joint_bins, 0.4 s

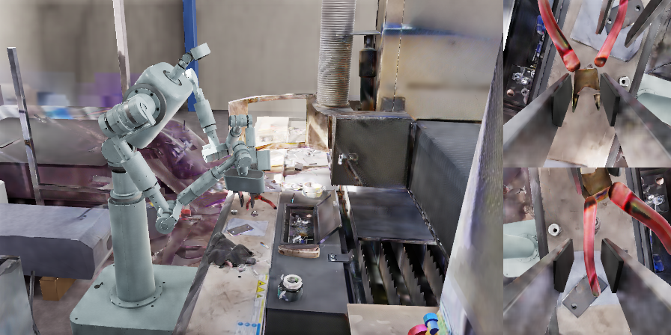R joints 157 -94 -94 -103 26 121 -61, 381 -118 81, 5 42 -91, 99 -13 0, 35. L joints -151 -102 150 -107 -16 105 3, 399 -27 93, 11 -35 -93, -96 -30 0, 37. Camera 573 -1774 844, -10 93 -34, 99 11 0

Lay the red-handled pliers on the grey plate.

128 128 128 128 127 127 128 0 128 128 128 128 128 128 129 73
